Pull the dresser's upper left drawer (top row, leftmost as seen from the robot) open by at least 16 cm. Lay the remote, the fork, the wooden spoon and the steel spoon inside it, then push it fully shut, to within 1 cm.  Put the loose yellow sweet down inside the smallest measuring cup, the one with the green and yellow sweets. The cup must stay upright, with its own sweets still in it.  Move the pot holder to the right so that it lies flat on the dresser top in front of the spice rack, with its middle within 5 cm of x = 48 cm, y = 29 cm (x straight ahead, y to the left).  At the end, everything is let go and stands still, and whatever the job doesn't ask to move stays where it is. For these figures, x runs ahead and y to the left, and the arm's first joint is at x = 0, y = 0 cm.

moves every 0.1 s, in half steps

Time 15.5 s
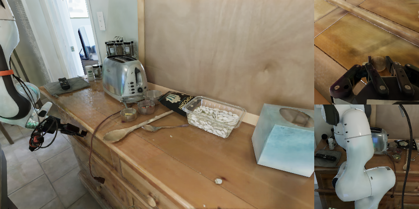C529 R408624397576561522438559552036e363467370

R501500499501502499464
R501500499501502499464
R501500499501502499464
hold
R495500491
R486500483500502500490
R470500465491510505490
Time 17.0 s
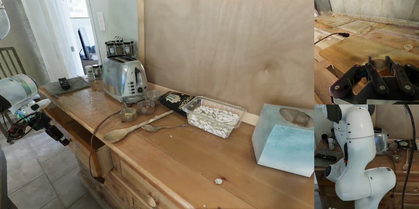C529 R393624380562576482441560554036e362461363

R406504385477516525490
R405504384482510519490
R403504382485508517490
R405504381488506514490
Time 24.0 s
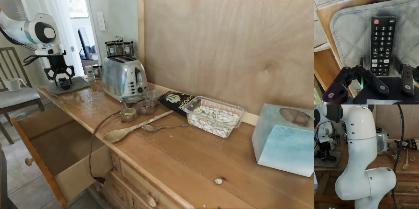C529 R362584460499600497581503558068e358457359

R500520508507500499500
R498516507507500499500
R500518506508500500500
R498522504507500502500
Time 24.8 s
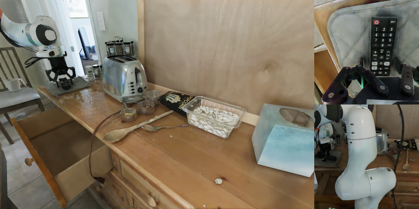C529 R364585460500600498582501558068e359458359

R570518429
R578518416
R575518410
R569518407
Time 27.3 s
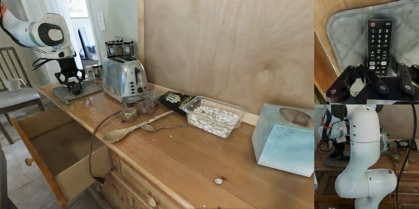C529 R385583445500600500583500556050e361452349

R495490494500498503460
R497492494501498501460
R500496494501498501460
R502500496501498501460
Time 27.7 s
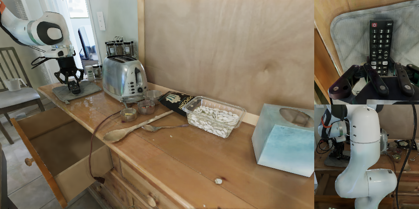C529 R384582444499600500582501557041e360452348

R502502496500498500460
hold
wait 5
R503482500
R503464500
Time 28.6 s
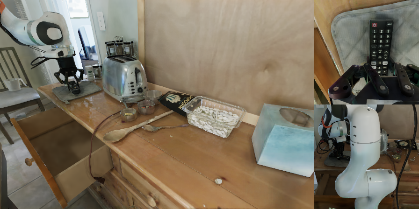C529 R384582444499600500582501557041e360451347

R489432480501494499490
R473406457500488500490
R442426412499476501490
R416458373500466500490
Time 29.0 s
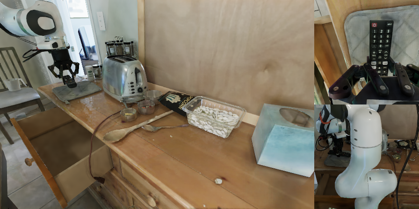C529 R380572439499600500577501564041e355448338

R402492343500460500490
R396512328500458500490
R399526334501458499490
R403536341506456497490
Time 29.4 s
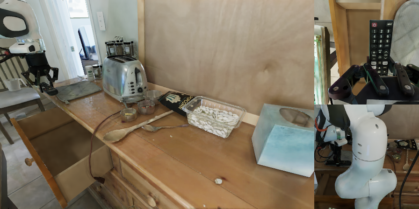C529 R365574415498600496561504579041e344444321

R422566367509460497490
R438594388510466499490
R466626425508476500490
R486648456506482500490
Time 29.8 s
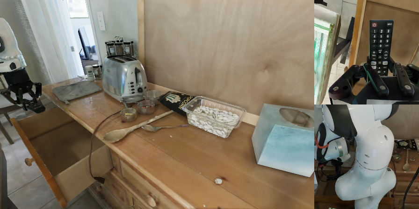C529 R357588397501600499547501588041e341445313

R503660480503488503490
R513668493501490504490
R541650489498492504490
R567630478498496507490
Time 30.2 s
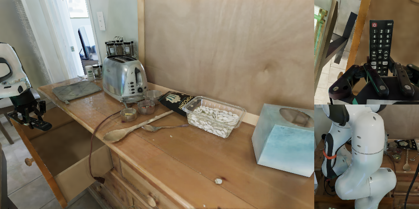C529 R359606393502600501540498592041e349446331

R590610470498498507490
R604594471
R610586471500498503490
R610584468500494500490
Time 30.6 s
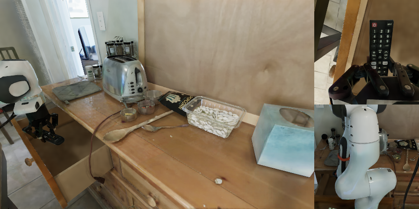C529 R375620385499600500540501592041e364453348

R609586464500492500490
R607588457500490500490
R602592451500490500490
R597594445500492500490
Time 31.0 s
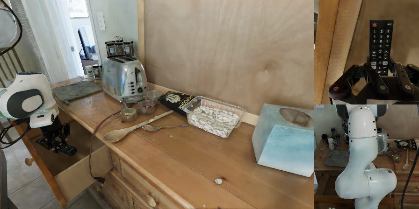C529 R389630377499600499537501593041e375462358

R590594443501492499490
R587594443501492499490
R572580454501492499490
R559566464500492500490
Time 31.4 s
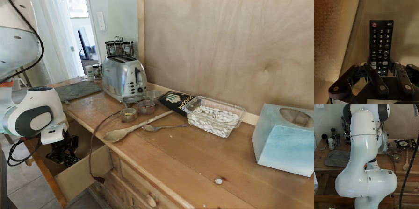C529 R399641369499600499535501594041e386473365

R540548481501494499490
R527534494
R518522499
R514516500
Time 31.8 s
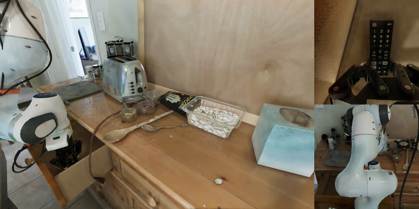C529 R402645367498600499535501594041e390478367

R513512499
R511510500
R511508500500496497517
R513508499500496497517
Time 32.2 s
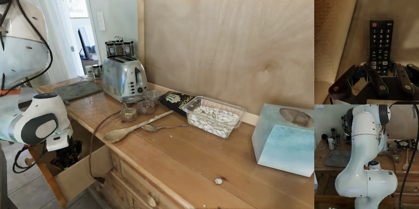C529 R402645367499600500534501594045e390479367

R510508499500496497517e503510506
R507508499499498499510e504508504
R504506499
R499504501
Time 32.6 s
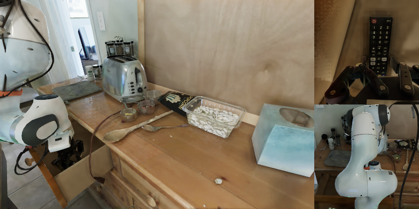C529 R404646367500600499533501595058e390480368

hold
R497500503
R496500501
hold
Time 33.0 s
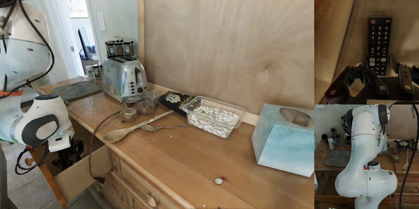C529 R403646368500600500533500594058e390480368

hold
hold
hold
R499498496
R499498496
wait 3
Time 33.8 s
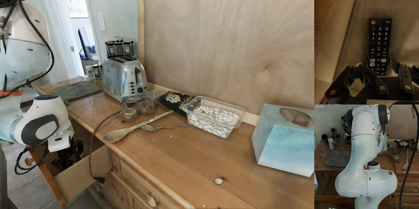C529 R403646367500600499533501594058e390480368

hold
hold
hold
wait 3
R500480503
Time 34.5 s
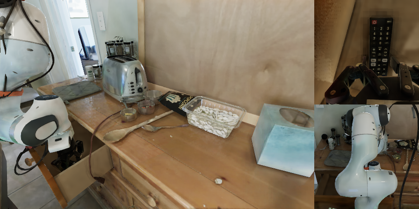C529 R403646367499600499533501594058e390479368

R500464503
R472442526
R445424546503502500500
R414418569503504500500
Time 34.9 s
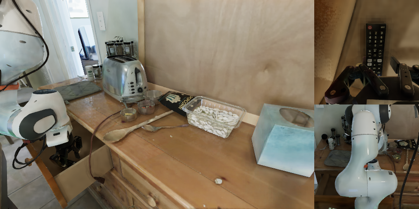C529 R400641371499600500533501595058e386473365

R394418583500508500500
R378418587499510499500
R371418585499510499500
R365414578500512497500
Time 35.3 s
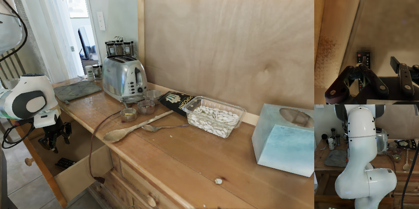C529 R383630384498600499534501594058e372462360

R360410573500514497500
R359408569500514497500
R358408568501514499500
R369396565501514499500
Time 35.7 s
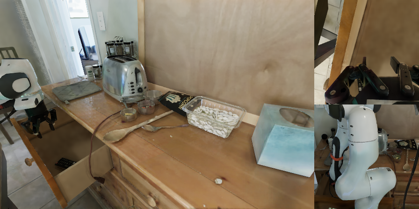C529 R362618396498600499538502592058e358452349

R382386561501514499500
R410364557503514497493
R433344554503512497493
R450334563503506497491
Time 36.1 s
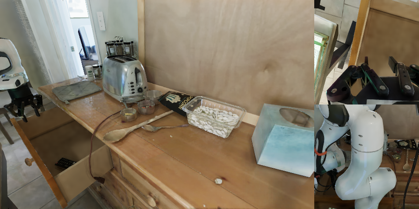C529 R347600403499600498544503590051e346446332

R452330575
R461352605504492499493
R466376631504484502500
R484420658501472504500
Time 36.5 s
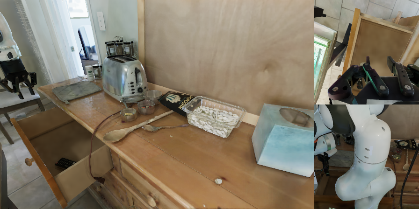C529 R343577417501600501539499592044e341445319

R500460678498464504500
R515492691496460504500
R528516702493458504500
R530526708493458504500
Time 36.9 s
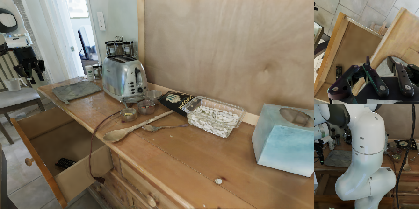C529 R346569439502600502519498598044e346446334

R530528713494458505500
R527528713496456504500
R527526713496456504500
R530526710496456501500
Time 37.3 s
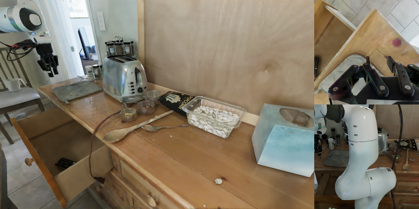C529 R351569466500600501496499600044e355455355

R534528712496458501500
R556536689496466501500
R574544669497472500500
R582552629497482500500e519624611
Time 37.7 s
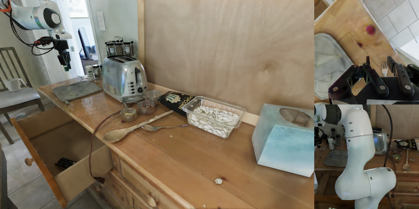C529 R361568488499600500478500598044e361468372

R583554597499490499500
R559548568
R531542551
R504534537
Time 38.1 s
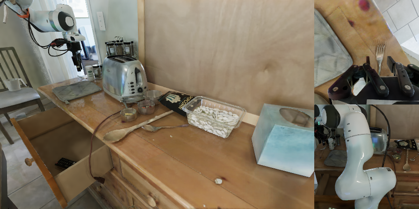C529 R373571496499600500475500597044e365476379

R492530529
R487530524
R485530522
R484532521
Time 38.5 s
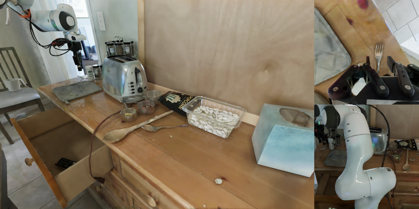C529 R373570496499600500475500597044e365477379

R484534521
R487532518
R491524514
R498510510
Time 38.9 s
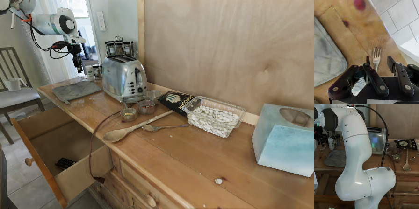C529 R371575498499600499474501597044e364481382

R503500506
R504492502
R503492497
R500496494
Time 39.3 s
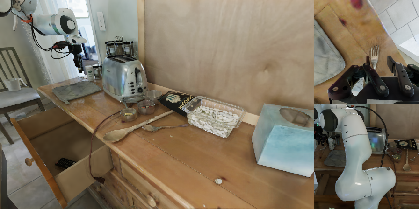C529 R371575500500600500475500597044e363482383

R499498493
R499498493
R499498493
R499498493
R499498493
R499498493
R499498493
R499498493
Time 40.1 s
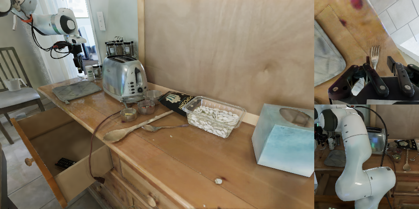C529 R371575500500600499475500597044e363482383

R500498494
hold
hold
hold
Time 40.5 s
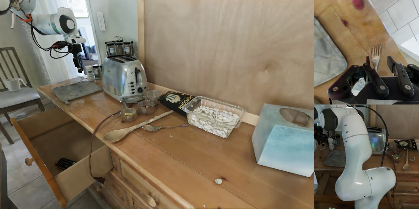C529 R372574499500600499475501597044e363481382

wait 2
R497502503
R497502503
R498502504
hold
R501500504
R501500504
R500512503
R498522504
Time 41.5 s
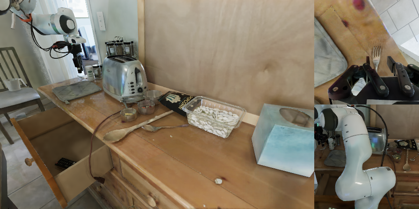C529 R371575498499600499475501597044e364481382

R496542504500498500500
R494558505
R496560507
R497556508501496499500
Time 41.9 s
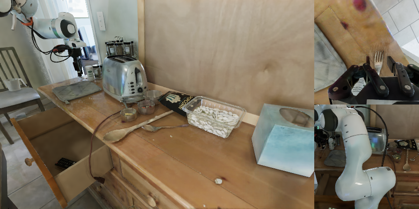C529 R370581497499600498475502597044e364482383

R500542508
R502528511
R505518511
R505514511
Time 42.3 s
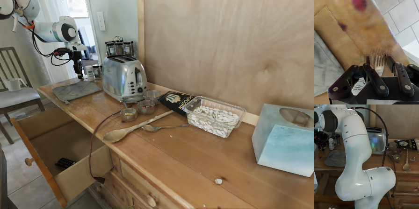C529 R369584497498600498474502597044e364483384

R505514511
R505514511
R505516511
R505516511
R505514511503498497460
R507512510503498497460
R507512510502498496460
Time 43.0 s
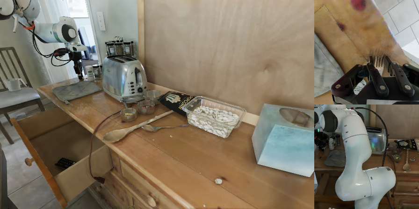C529 R370585498498600498474501597026e364484384

R507510507502498496470
R504508507502498496479
R503508506500498497479
R501508504501498499479
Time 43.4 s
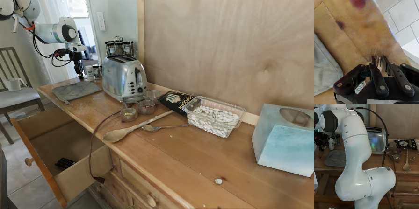C529 R370585498499600499474501596021e364484384

R501508504
R501508504
R501508501
R500508500
R500508500
R493494498
R485480495
R465458492
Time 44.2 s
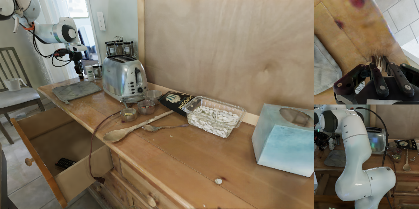C529 R370585499499600500473500596021e364483384

R447438484
R408428472
R377424454
R354428432496506498490
